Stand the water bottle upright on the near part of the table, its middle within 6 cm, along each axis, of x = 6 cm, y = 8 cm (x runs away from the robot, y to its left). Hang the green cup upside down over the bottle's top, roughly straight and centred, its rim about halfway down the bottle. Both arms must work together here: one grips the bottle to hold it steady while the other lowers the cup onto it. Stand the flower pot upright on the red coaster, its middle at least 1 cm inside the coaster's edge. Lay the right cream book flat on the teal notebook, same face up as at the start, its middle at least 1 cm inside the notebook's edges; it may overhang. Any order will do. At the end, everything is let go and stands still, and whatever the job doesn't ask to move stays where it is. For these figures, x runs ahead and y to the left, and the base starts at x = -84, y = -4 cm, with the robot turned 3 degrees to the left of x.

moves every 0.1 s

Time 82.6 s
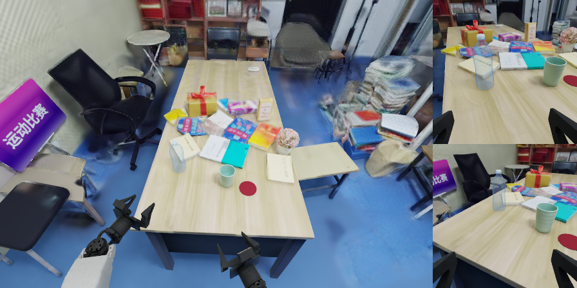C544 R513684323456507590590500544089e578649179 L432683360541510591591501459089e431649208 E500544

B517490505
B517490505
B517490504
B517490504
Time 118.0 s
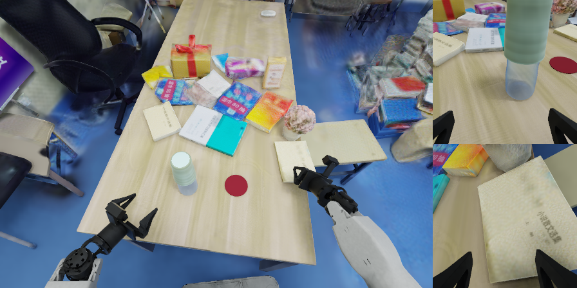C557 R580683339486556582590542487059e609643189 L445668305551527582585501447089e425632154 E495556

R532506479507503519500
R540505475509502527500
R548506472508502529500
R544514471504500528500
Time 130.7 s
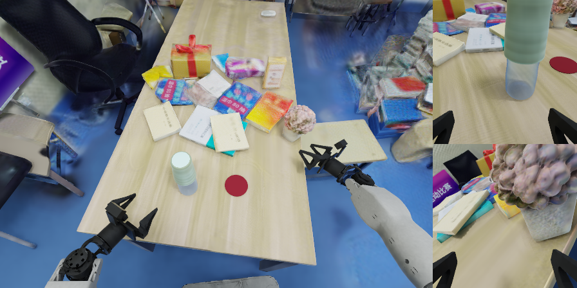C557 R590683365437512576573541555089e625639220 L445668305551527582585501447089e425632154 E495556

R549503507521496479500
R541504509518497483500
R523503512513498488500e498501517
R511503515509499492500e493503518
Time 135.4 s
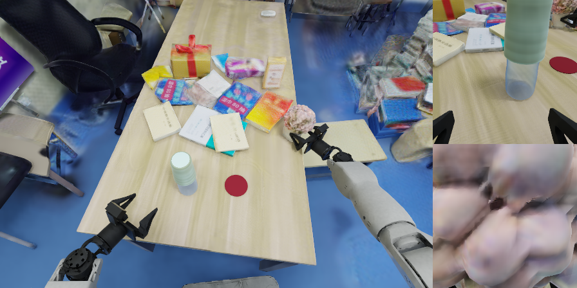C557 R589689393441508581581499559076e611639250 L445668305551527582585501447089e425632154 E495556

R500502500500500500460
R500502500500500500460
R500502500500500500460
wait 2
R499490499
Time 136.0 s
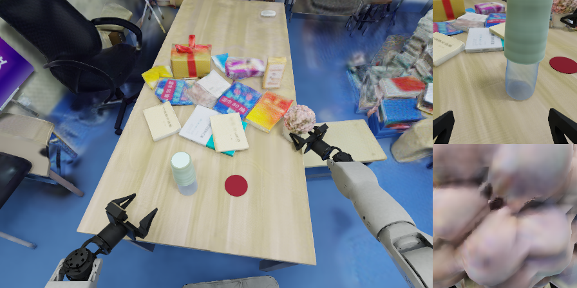C557 R588689393442508581581500559076e611639249 L445668305551527582585501447089e425632154 E495556

R499478498
R492473492
R493477488 L500502500
R484487478
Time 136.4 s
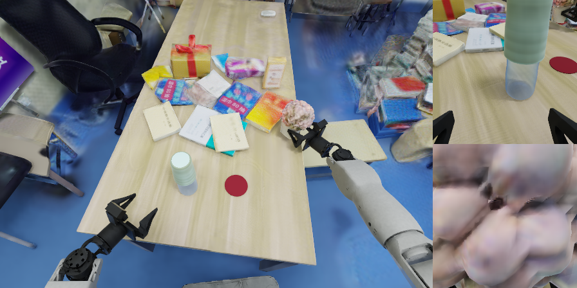C557 R583680390442508581581500559076e614640242 L445668305551527582585501447089e425632154 E495556

R472496469
R460501458500500500490
R453503452
R448502449
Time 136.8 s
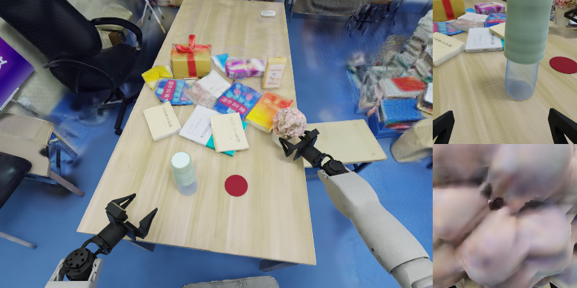C557 R569678376443508582582498557076e615643228 L445668305551527582585501447089e425632154 E495556

R447503450499499501490
R451502453e485511458
R453501454500501501490e483510460
R454500456
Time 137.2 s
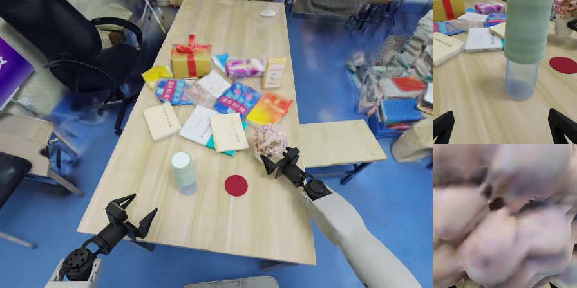C557 R549679358444509582583499556076e610646212 L445668305551527582585501447089e425632154 E495556

R454501457
R455502458
R457502459
R461501462
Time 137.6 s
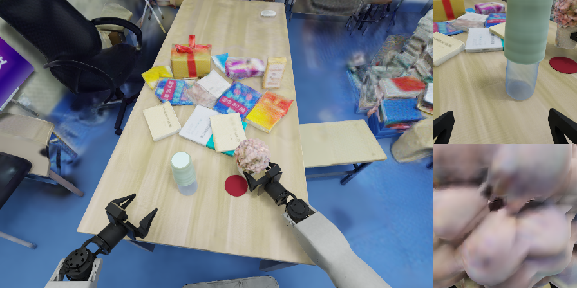C557 R533679344444509582582499557076e605647202 L445668305551527582585501447089e425632154 E495556

R464502465500501501490
R475506475
R483511484
R494518493
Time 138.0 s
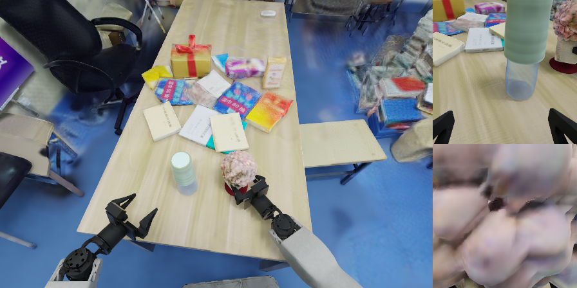C557 R521683332444509582582500557076e600648195 L445668305551527582585501447089e425632154 E495556

R500523499 L500502500
R500520500 L500502500
R500513502
R499506502
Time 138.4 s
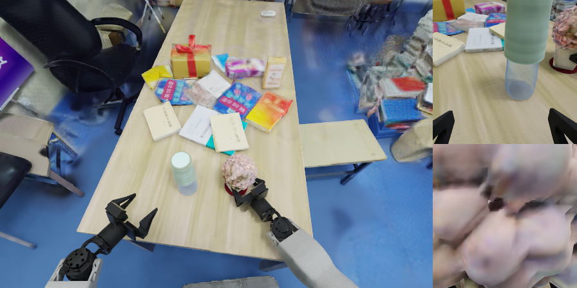C557 R522688333444508583583500556076e598648195 L445668305551527582585501447089e425632154 E495556

R499503501
R500503500 L500502500
R500503499
R500503500
R500503500
R500503500
R500502500
R500502500
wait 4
R500502500500500500515
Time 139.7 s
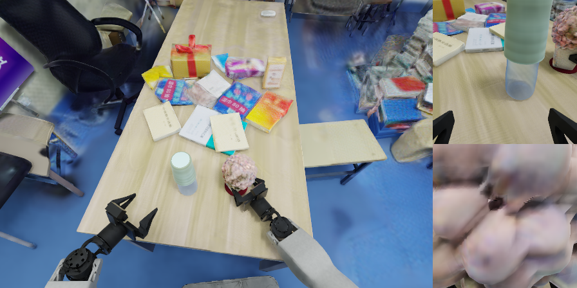C557 R522688333444507583583499556076e598648196 L445668305551527582585501447089e425632154 E495556

R500502500500500500515
R500502500500500500514
hold
hold
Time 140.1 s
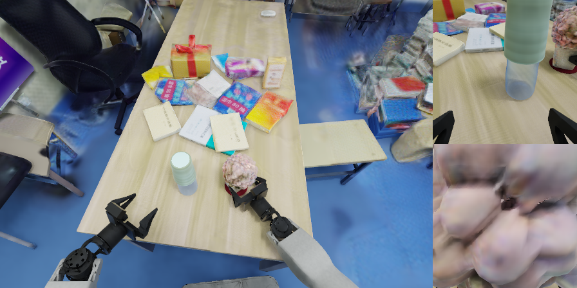C557 R522688333444507583583499556089e598648196 L445668305551527582585501447089e425632154 E495556

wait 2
R502501501
R504501502
R511501495
R517500487
R522502476
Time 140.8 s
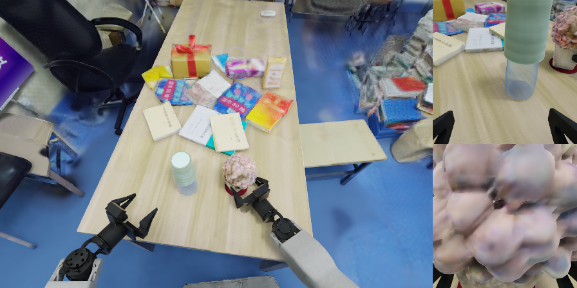C557 R523687332444507583583500556089e599648194 L445668305551527582585501447089e425632154 E495556

R525504468
R524502466
R522499467
R520491470
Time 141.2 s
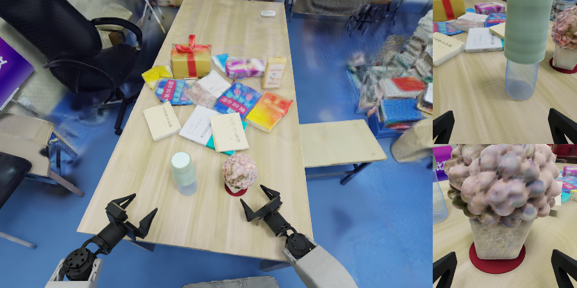C557 R531687320444507583583500556089e607643184 L445668305551527582585501447089e425632154 E495556

R519485472
R517484477
R514487481
R508494489
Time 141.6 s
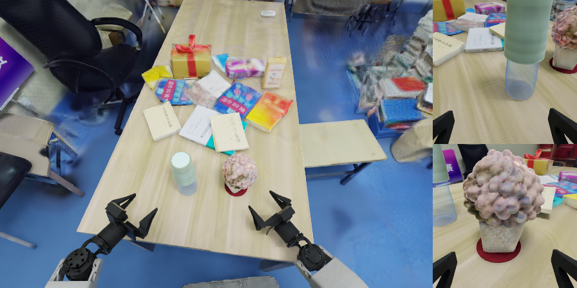C557 R537679311444506582583500556089e614637176 L445668305551527582585501447089e425632154 E495556

R504500495
R502503498
R502502500 L500502500
R502502500
R502502500
R502502500
R501502500
R501502500
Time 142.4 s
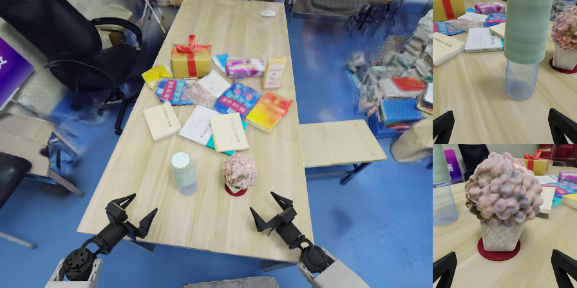C556 R538679310444507582583500556089e615636175 L445668305551527582585501447089e425632154 E495556

R500502500
hold
R500502500
L500502500
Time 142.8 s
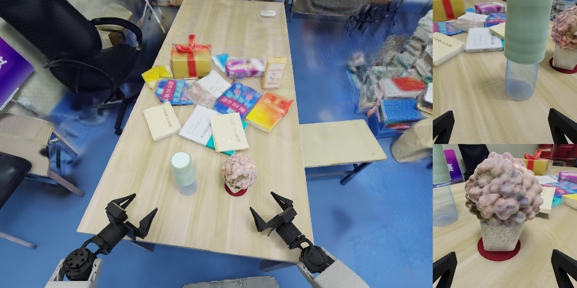C556 R538679310444507582583500556089e615636175 L445668305551527582585501447089e425632154 E495556

hold
R500502500
R500502500
R500502500
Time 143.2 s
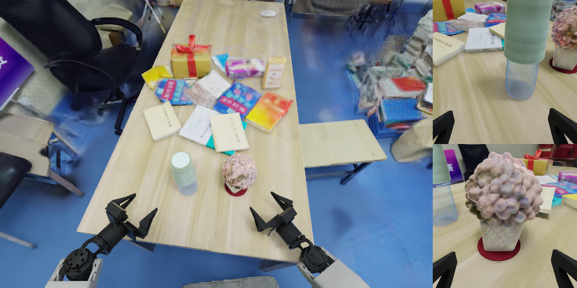C556 R538679310444507582583500556089e615636175 L445668305551527582585501447089e425632154 E495556

hold
hold
R500502500
hold
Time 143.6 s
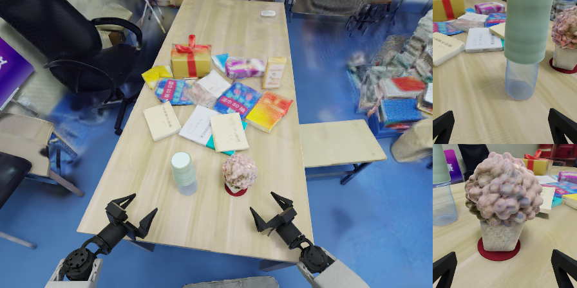C556 R538679310444507582583500556089e615636175 L445668305551527582585501447089e425632154 E495556

done
